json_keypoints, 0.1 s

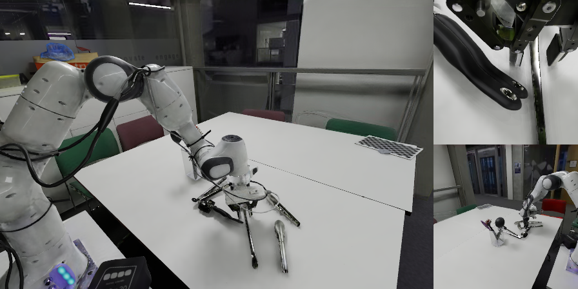R 571 -262 15, 9 -10 -99, 69 -71 14, 35. Camera 28 -649 635, 66 63 -42, 67 -74 -6
{"arm": {"points": [560.5, -250.2, 134.0, 552.4, -242.6, 11.4, 590.6, -281.6, 18.8]}}

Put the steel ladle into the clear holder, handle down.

{"arm": {"points": [561.8, -250.4, 131.9, 554.0, -243.0, 9.3, 592.2, -281.8, 16.8]}}
